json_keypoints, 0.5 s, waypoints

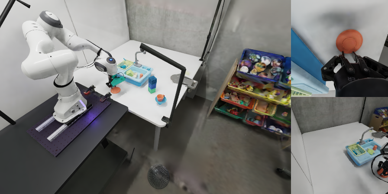R 398 36 19, 9 24 -97, -95 31 -1, 38. Camera -265 -733 848, 60 36 -71, 51 -86 -1
{"arm": {"points": [387.1, 6.9, 134.8, 425.4, 27.3, 19.3, 370.6, 45.3, 18.7]}}

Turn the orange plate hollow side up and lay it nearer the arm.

{"arm": {"points": [368.8, -53.9, 137.6, 406.4, -35.3, 21.4, 351.9, -15.4, 21.5]}}
